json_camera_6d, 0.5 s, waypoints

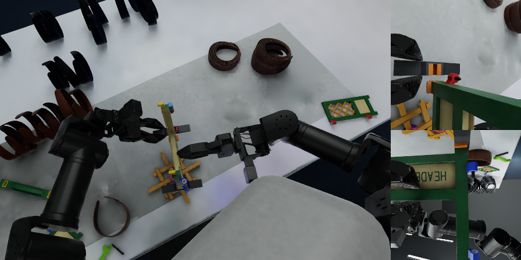R -45 75 728, -98 18 -8, 0 -38 -93, 20. L -118 8 848, 68 12 72, 22 91 -35, 26. Camera 872, 0 -38 -93
{"right": {"position": [-0.045, 0.075, 0.728], "rotation": [0.196, 0.909, -0.369, 0.002, -0.376, -0.926], "gripper": 0.020}, "left": {"position": [-0.118, 0.008, 0.848], "rotation": [0.696, -0.398, -0.598, 0.217, 0.910, -0.353], "gripper": 0.026}}

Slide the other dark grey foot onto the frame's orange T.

{"right": {"position": [-0.045, 0.075, 0.728], "rotation": [0.197, 0.909, -0.369, 0.002, -0.376, -0.926], "gripper": 0.000}, "left": {"position": [-0.115, 0.019, 0.846], "rotation": [0.697, -0.392, -0.600, 0.211, 0.912, -0.351], "gripper": 0.000}}
